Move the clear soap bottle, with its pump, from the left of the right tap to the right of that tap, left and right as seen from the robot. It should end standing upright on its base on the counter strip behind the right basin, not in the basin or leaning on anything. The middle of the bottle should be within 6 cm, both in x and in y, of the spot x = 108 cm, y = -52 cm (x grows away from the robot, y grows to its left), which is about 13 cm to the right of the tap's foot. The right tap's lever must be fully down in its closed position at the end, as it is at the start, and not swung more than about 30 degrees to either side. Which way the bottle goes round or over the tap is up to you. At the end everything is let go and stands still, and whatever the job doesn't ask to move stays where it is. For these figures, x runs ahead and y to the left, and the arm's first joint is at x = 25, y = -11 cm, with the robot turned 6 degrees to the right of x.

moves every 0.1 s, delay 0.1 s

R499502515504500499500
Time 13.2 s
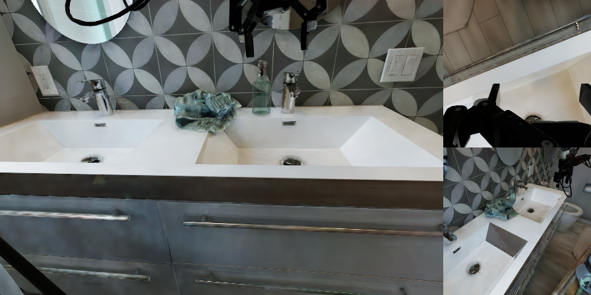C527 R523510343505599485414512550088e436431266

R498505530508499497500
R498506533508499497500
R496508540510500497500
R496509544511501496500
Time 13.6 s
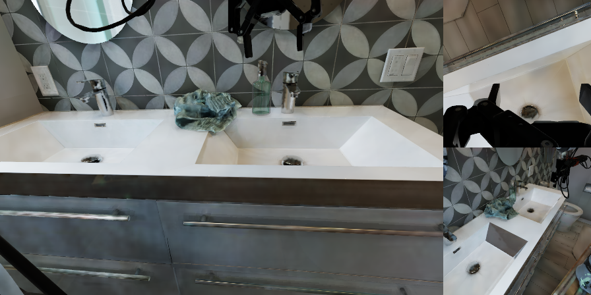C527 R523511350508599491413511549088e436431267

R496509549513501496500
R496507537510501497500
R496507537510501497500
R497508540511501497500
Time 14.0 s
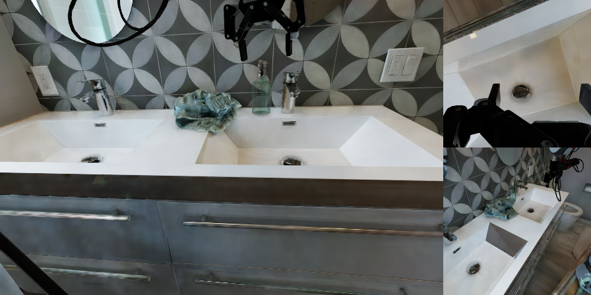C527 R522513362512599501413510549088e437431270

R497509547513501496500
R497508537510501497500
R497508538510501497500
R497508541511501497500
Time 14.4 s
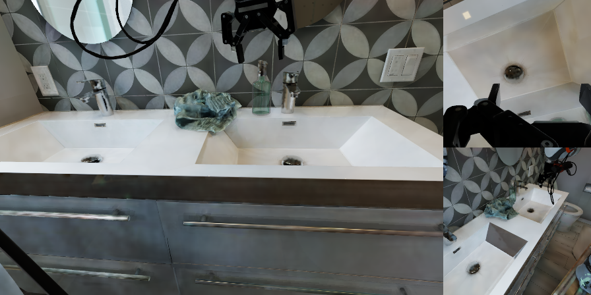C527 R522515374516598511413509549088e439431272

R497509547513501497500
R497507536510501498500
R498509537510501498500
R499509541512501497500
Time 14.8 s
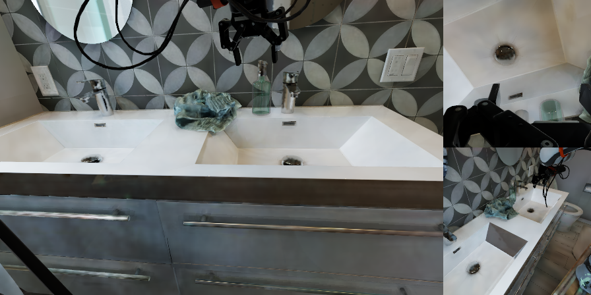C527 R521518384519596520413507549088e440431276

R499510547513501496500
R498508536510501498500
R499510537510500498500
R501509541512500497500
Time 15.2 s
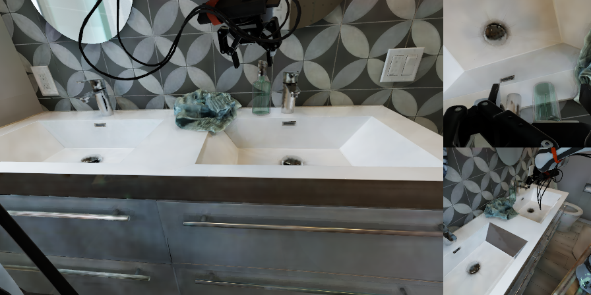C527 R521521397523592531413505549088e442432281

R502510547513500496500
R501509536510500498500
R502511537510501498500
R504510539511501497500
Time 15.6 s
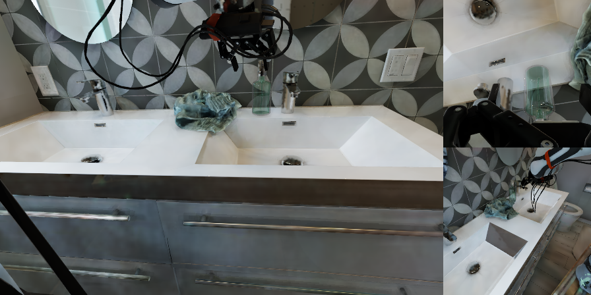C527 R522524408526588540413504549088e445433287

R505509541511501497500
R505509539510500498500
R506508534509500498500
R508506529508500498500
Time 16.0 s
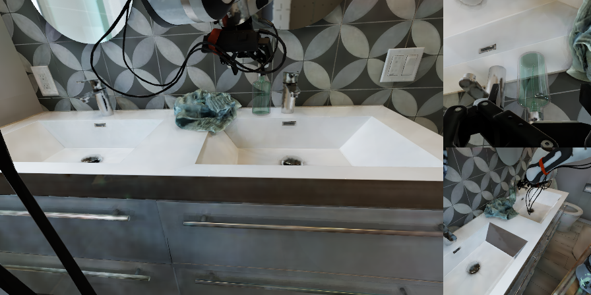C527 R522528417529583548413502549088e447435294

R508505524507500498500
R508504521505499498500
R507502518504499498500
R507501516504498498500
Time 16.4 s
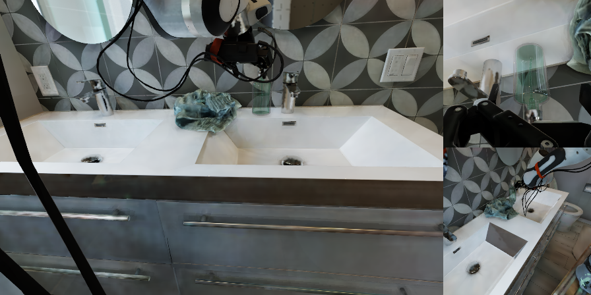C527 R524530422530580552413500550088e449437298

R506500515504498498500
R506501514504498498500
R507501513504499498500
R508500510503499498500
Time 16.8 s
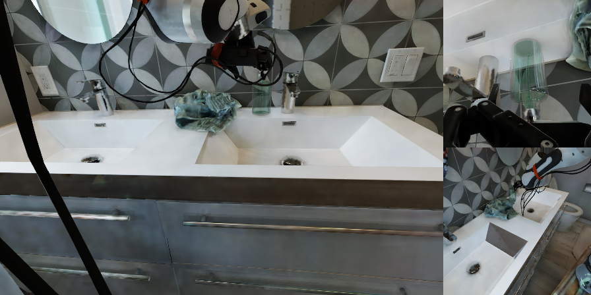C527 R524531425530578554413499549088e450438301

R507498507
R507497506
R506496505
R505496504
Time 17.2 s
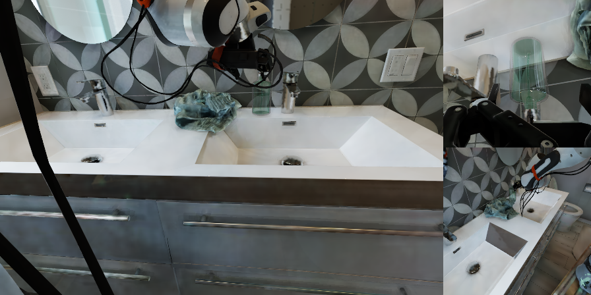C527 R524532426531578555413499549088e451439302

R505496504
R504497503
R503499503
R501500502
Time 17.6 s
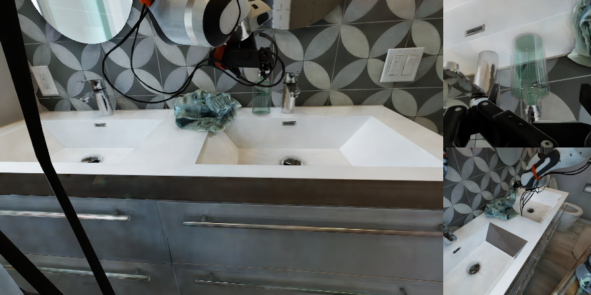C527 R525531427531577556413500549088e451439302

hold
hold
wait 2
R505506510503500498500
R510514521505500497500
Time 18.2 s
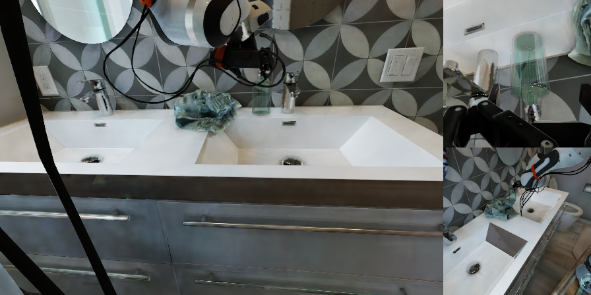C527 R526531427531576557413500548088e452440303

R515523531507500496500
R519529537508500495500
R519528535508500496500
R520528536508500496500
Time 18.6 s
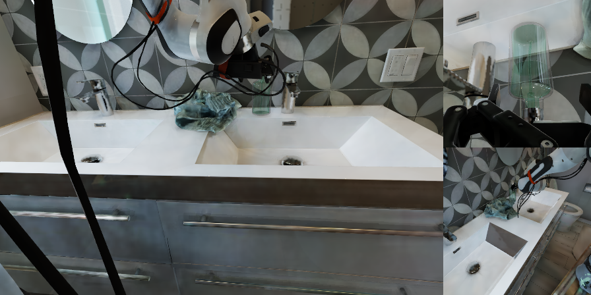C527 R530538436535570562413500548088e457446310

R521526538507500496500
R517519531506500497500
R514517530504499498500
R512515528
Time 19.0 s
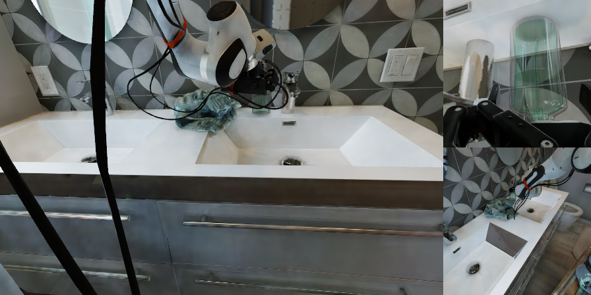C527 R535545444537565566413499549088e464454319

R510511524
R508509521
R505506516
R502504512
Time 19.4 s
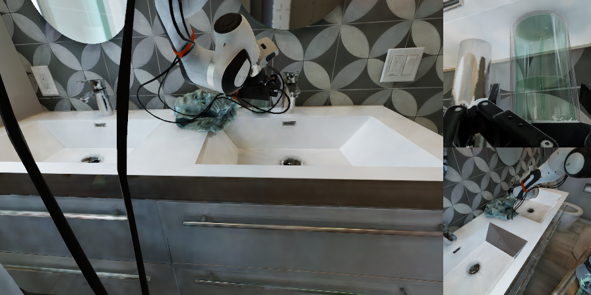C527 R538549449537564567413499549088e467459323

R500502509
R498501507
R497501505499499499460
R497501504498499499460
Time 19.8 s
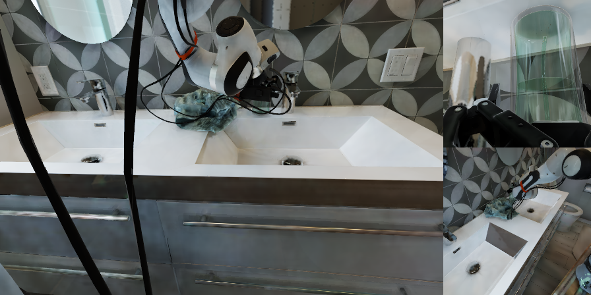C527 R539549450537564567413499549086e467461324

R496500504498498499460
R496501503498499499460
R497501502498499500460
R497501502499499500460
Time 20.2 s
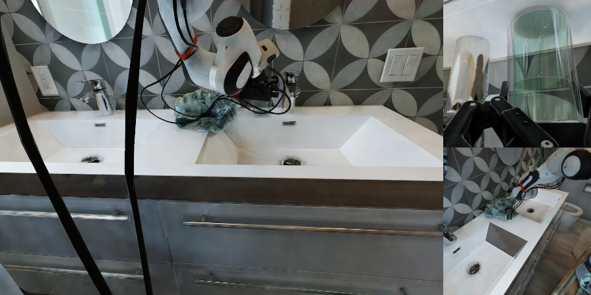C527 R539549451538564567413500549070e467461324

R497502501499499501460
R498502501
R498501501
R498502500
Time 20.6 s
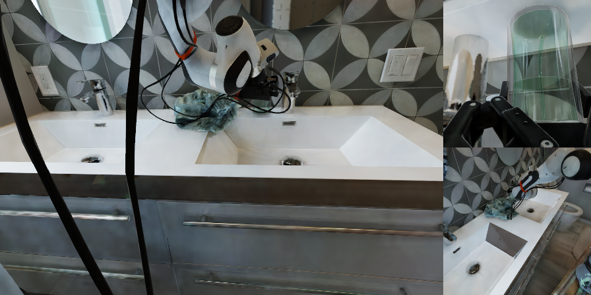C527 R539549451537564567412500548070e467461324

hold
R499496499
R498491498
R497481497
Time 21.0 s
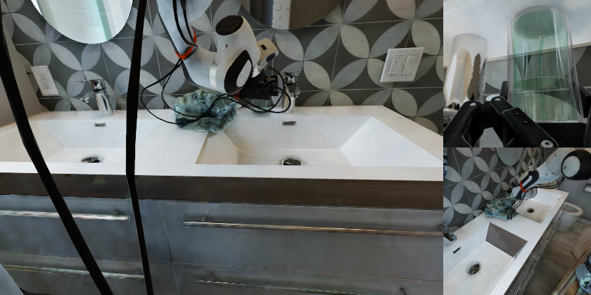C527 R538549451537564567412500548070e467461324

R496472496
R496472496
R497472496
R499474496
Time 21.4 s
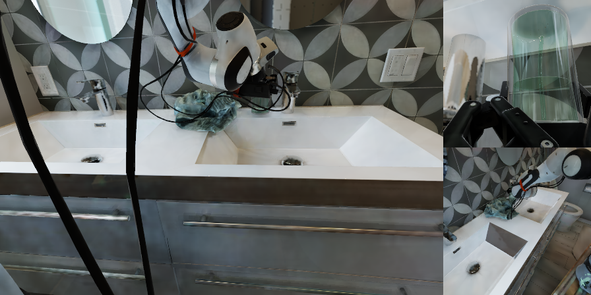C527 R537548451535566566412500547070e466460324

R500476496503502499490
R500477496503502499490
R500477496503502499490
R500479496502502499490
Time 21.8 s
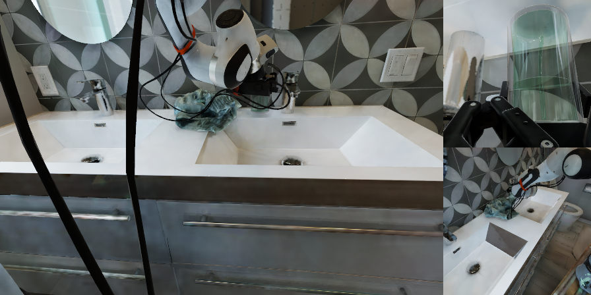C527 R537546452536566566412500547070e465459323

R500485495
R499492496
R499499497
R500503499
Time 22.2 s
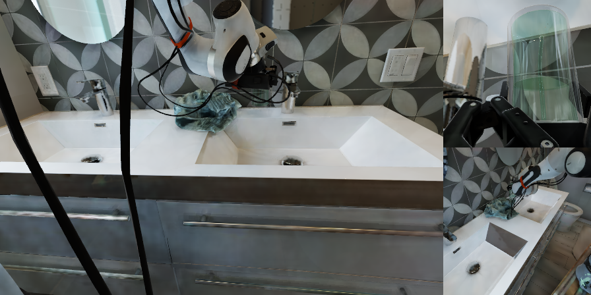C527 R537541450537565567412500548070e464457322

R501504501
R501502502
R502500503
R501500503
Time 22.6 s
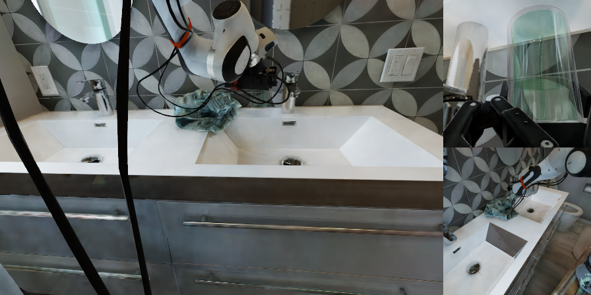C527 R537542450537565566413500548070e463456321

R502500503
R502500503
R502500503
R502500503
R501484503
R501468503
R499447503
R497432500
R495423497
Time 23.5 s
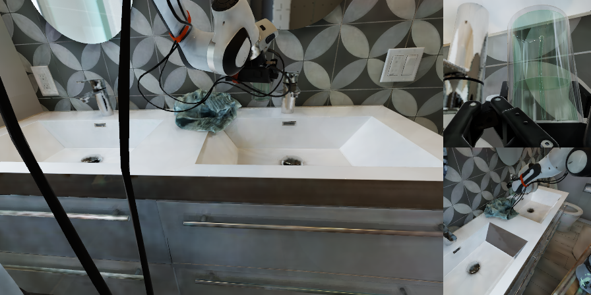C527 R538531452538563568413501549070e461454319

R494421495
R506427492
R519435490497499502490
R534458488497498501490
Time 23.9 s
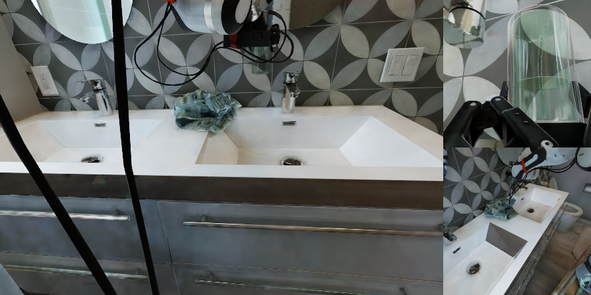C527 R538507452538563568413499549070e458448314

R544477488497496501490
R549492489497495500490
R535500495497495500490
R535504499498494500490
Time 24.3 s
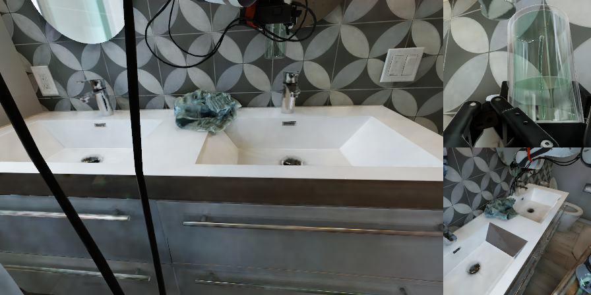C527 R552499446537564568413499549070e461447311

R536506502499493500490
R542505502499493500490
R535503502499494500490
R538503501499494500490
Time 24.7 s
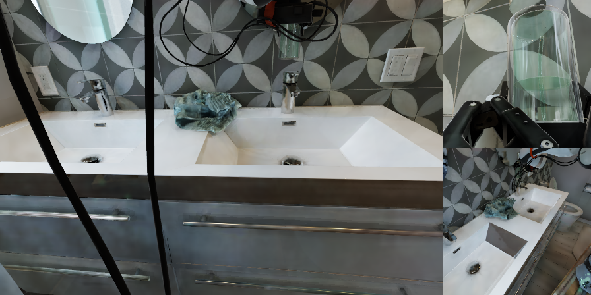C527 R562501445535564568411500546070e467451311

R539502502499493500490
R544502501500493500490
R535502502500494500490
R537507502500494500490
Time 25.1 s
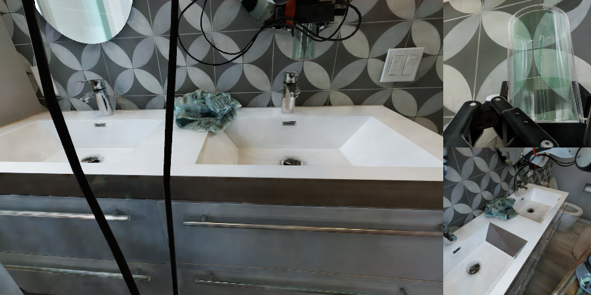C527 R573502443534564569410500544070e474456313

R537511502500493501490
R541515502500492501490
R533511502501494501490
R532518502501494500490
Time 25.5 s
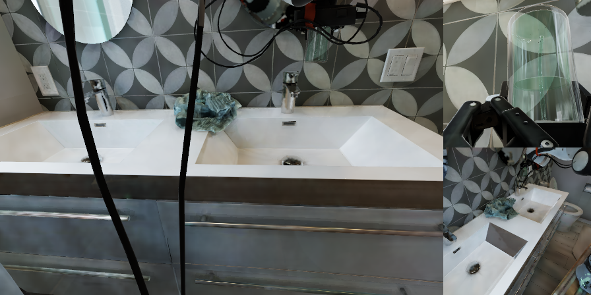C527 R584505441531565569409500541070e481462314

R528526503501493500490
R527533504501492501490
R521525503501493501490
R518529503502495501490
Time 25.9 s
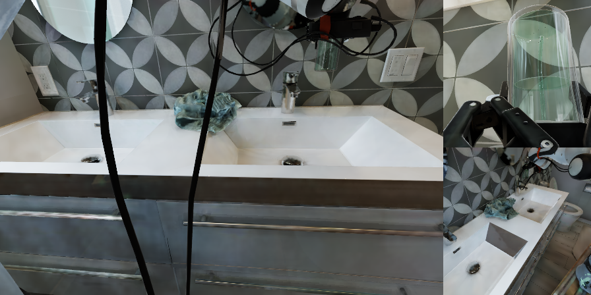C527 R591514441529566570408501538070e486470316

R514532503502495500490
R511538504502496500490
R509529503502496500490
R508531503502497499490
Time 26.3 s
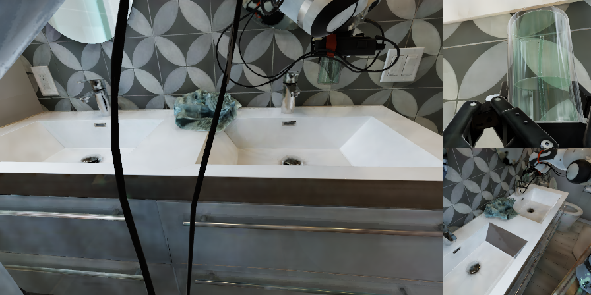C527 R594526441527566570407500536070e490476317

R506533503502498499490
R505536503503498499490
R504529503502498499490
R504527502502498499490
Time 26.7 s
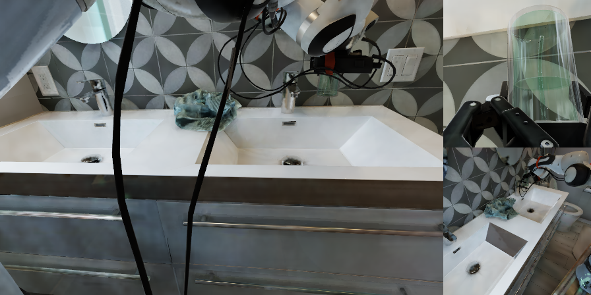C527 R594536442527566570407500536070e492481318

R504522501502498499490
R503519501502498499490
R503516501502498499490
R503514501502498499490
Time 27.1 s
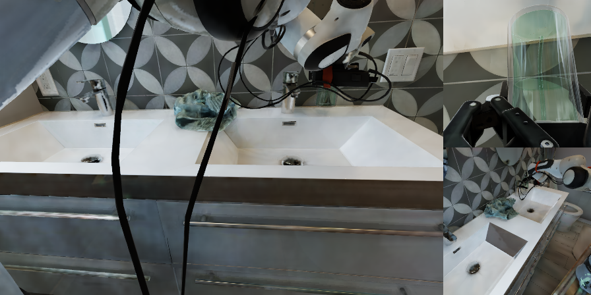C527 R594544442527566570407500536070e493484319

R503508501502498499490
R503506501503498500490
R503505501503498500490
R503506501502498499490
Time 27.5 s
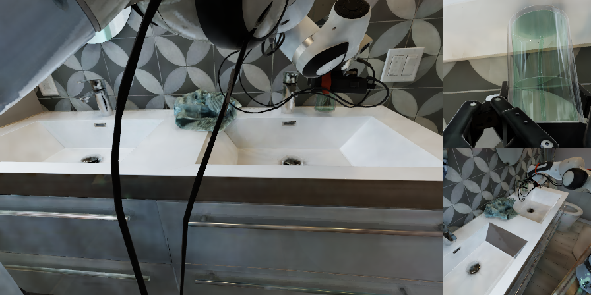C527 R594547442527566570407500536070e493486319

R504507501502498499490
R503508501502498499490
R503505501502498499490
R503502501502498499490
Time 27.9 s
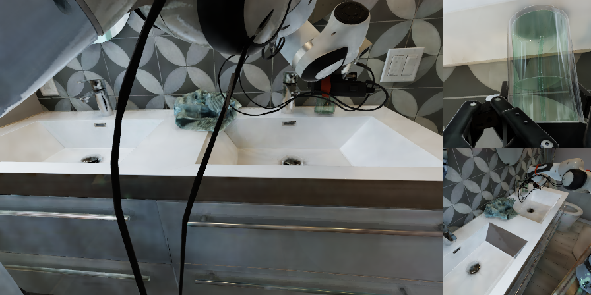C527 R595549442527566570407500536070e494487319

R503502501502497499490
R503502501502497500490
R503502500
R502502500
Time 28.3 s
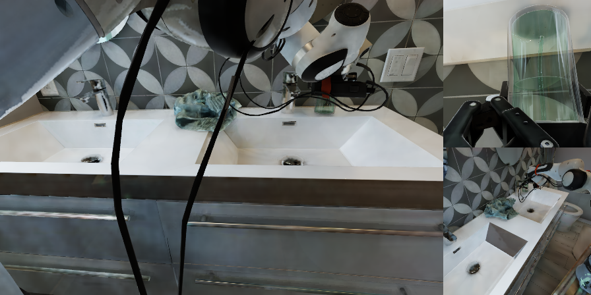C527 R595549442527565571407500536070e494488319

R501502500
R499502500
R498502501
R497502500
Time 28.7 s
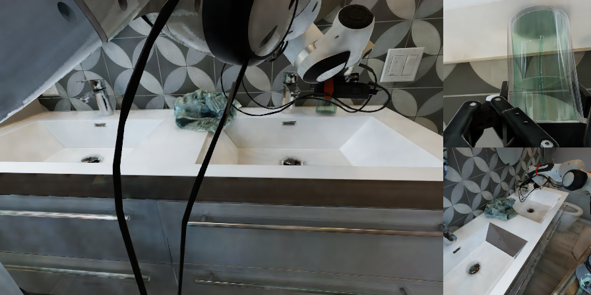C527 R596549442527564572406500535070e495489319

R497502500
R497502500
R497502500
R498502500
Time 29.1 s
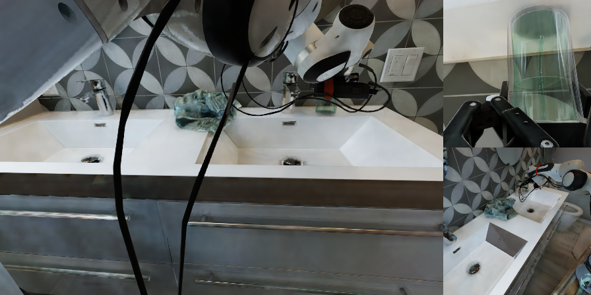C527 R596549442526564572406500534070e495489319

R498502499
R499502499
R499502499
R499502499499500500519
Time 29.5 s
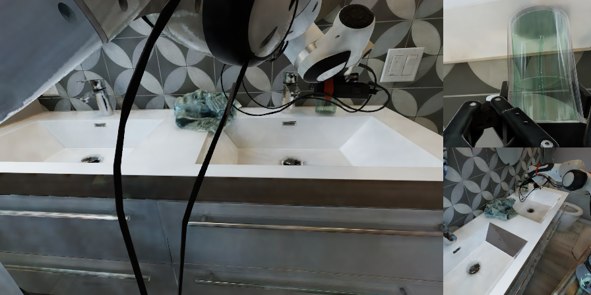C527 R595549442526564572406500534070e495489319

R499502499499500500519
R499502499499500500519
R499502499499500500511
hold
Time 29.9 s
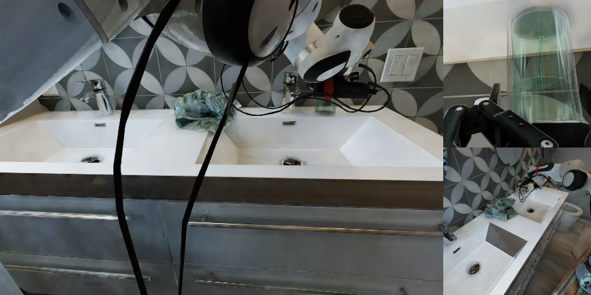C527 R595549442525564572406499534088e495489319

hold
hold
hold
hold
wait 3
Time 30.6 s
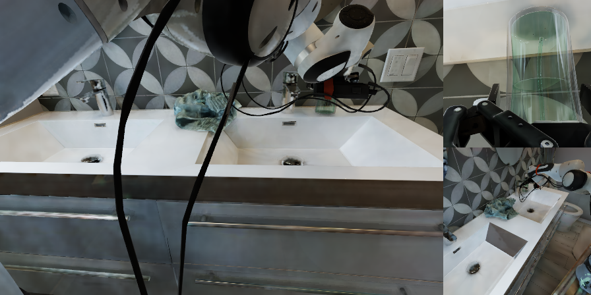C527 R595550442525564572406500534088e495488318

R495493487
R491487474
R491486473
R485474461
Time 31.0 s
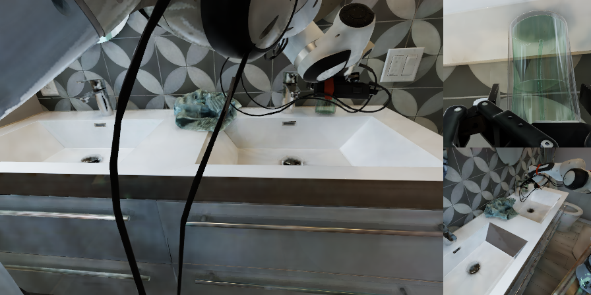C527 R595548439526565572406500534088e495484316

R479465451
R475456445
R472450442
R475464456
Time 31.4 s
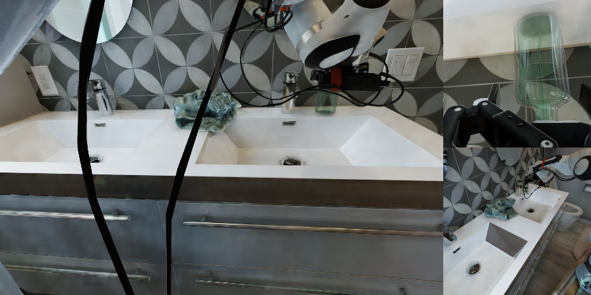C527 R593537427525564573406498534088e493471307

R478480471
R482495485
R487502493
R492501497
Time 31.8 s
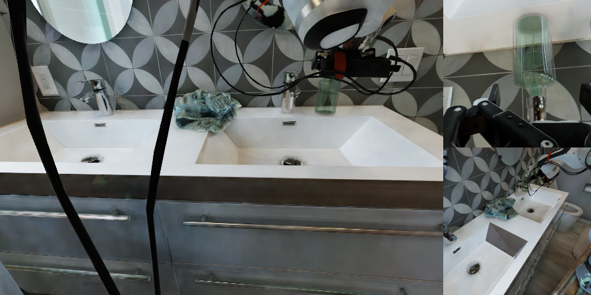C527 R588532420525566571406499534088e490461301

R496498498
R498495498
R500495499
R500496499
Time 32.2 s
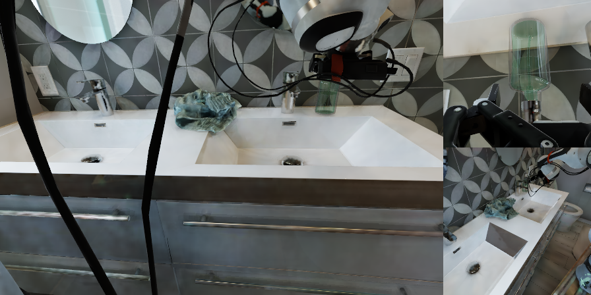C527 R587532420525565572406499534088e489460300

R501498500
hold
hold
hold
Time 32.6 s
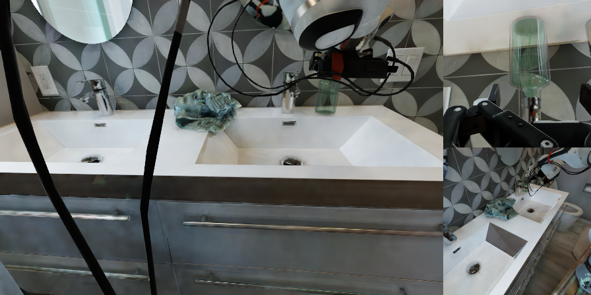C527 R587532420526565572406500534088e489460300

hold
hold
hold
hold
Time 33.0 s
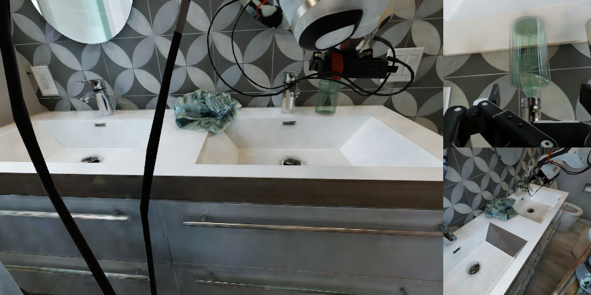C527 R587532420526565572406500534088e489460300

hold
hold
hold
hold
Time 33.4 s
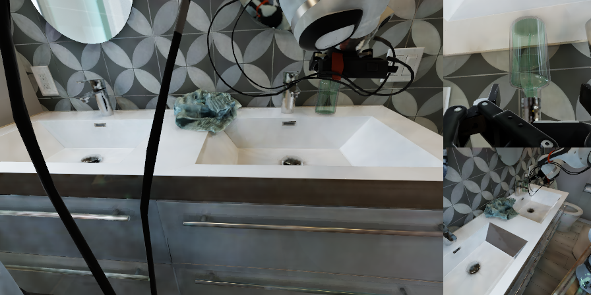C527 R587532420526565572406500534088e489460300

hold
hold
hold
hold
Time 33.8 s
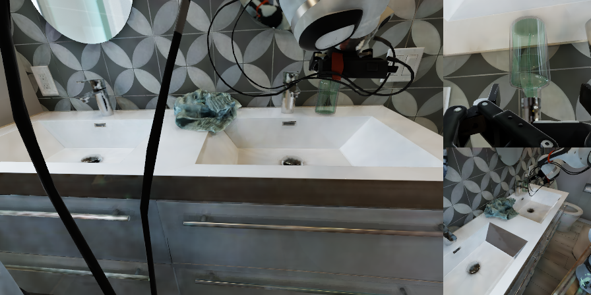C527 R587532420526565572406500534088e489460300

done
